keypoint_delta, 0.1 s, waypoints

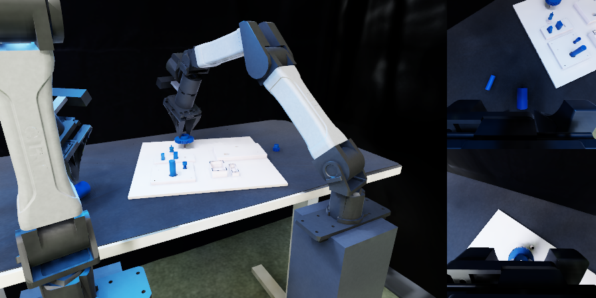R -129 286 919, -34 86 37, 73 0 68, 29. L -344 272 571, 12 87 49, 97 1 -25, 57. Camera 344, 0 35 94, 100 1 0

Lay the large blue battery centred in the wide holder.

R500499500521500521478500481 L503502501495501500503502496
